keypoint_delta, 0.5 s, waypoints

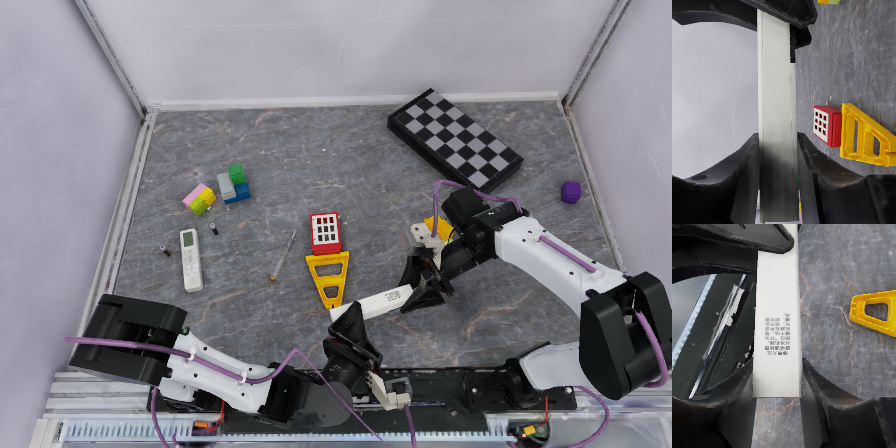R 92 805 300, -87 34 -36, -31 20 93, 29. L 15 794 268, 57 14 81, 3 98 -19, 24. Camera 955, -3 87 49, 100 3 0

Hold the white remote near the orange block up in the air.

R511506502501528525516522490 L480503499474490519477499513
